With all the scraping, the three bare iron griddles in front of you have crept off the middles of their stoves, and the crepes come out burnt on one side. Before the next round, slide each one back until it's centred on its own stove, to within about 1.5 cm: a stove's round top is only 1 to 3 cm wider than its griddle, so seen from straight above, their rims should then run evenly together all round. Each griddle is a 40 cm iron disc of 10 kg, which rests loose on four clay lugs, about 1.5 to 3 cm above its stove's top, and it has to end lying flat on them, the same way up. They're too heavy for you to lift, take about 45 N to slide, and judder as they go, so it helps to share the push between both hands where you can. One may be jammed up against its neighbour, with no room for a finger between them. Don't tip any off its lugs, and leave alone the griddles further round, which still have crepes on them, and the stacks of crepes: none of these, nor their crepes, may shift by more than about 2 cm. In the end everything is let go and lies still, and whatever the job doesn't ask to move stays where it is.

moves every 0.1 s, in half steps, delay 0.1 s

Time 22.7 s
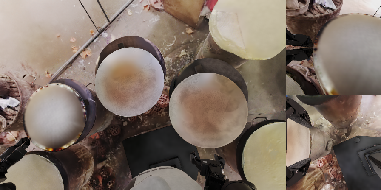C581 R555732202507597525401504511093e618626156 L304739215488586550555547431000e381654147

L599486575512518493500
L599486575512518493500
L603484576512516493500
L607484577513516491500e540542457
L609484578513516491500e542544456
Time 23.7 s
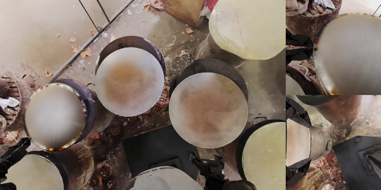C581 R555732202507597525401504511093e618626156 L305739215488586550555547431000e381654147

L621484577512516493500e549544439
L619484577512516493500e550544437
L620482575512516493500e550544437
L638488597512514493500e565562413
L630492582512514493500e556554429
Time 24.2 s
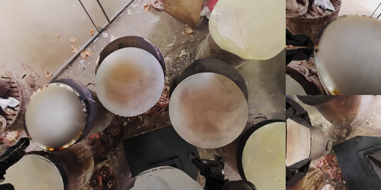C581 R555732202507597525401504511093e618626156 L303738214488586550555548431000e380654148

L640492591515518492500e558556430
L627498571512518493500e548546443
L649498596515522490500e552552442
L626504568513520491500e542540458
L653510595516526488500e548550458
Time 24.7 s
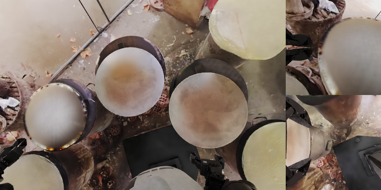C581 R555732202507597525401504511093e618626156 L306735220487584552555550433000e382655144

L610516553509518490500e533534472
L542522506497506495500
L544528505497504495500e515516492
L536522506
L527528500495502494500e508512500
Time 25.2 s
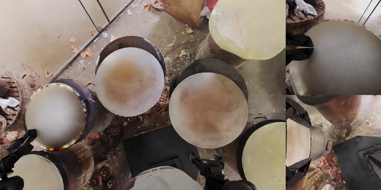C581 R555732202507597525401504511093e618626156 L319733228493582557551552431000e386660140

L529530500495502496500e511512499
L524524505
L528530498e512512495
L528524498
L529530492495500494500e512512493
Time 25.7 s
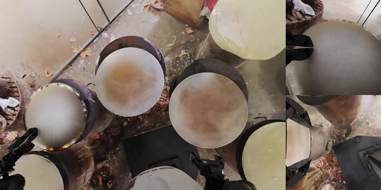C581 R555732202507597525401504511093e618626156 L320733230493582557550552431000e387660140

L526524495
L531528493497502495500e510510493
L525524493
L533538493495502494500e511512497
L520528495
